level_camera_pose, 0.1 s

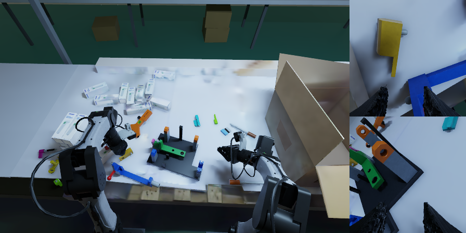R 214 746 400, -70 46 56, 71 54 45, 37. L -266 776 406, 7 100 -5, 73 -8 -68, 36. Camera 872, -1 78 62, 100 1 0
R554687350430546556571554545037 L433694351507600495573492432036

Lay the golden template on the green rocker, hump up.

L430694352500600500563499422037
